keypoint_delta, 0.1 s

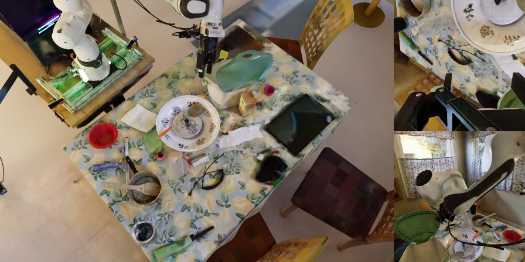R 35 991 760, -9 81 -58, 45 56 70, 74. Camera 1369, 0 90 44, 100 0 0

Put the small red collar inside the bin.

R460524473487516521505499507
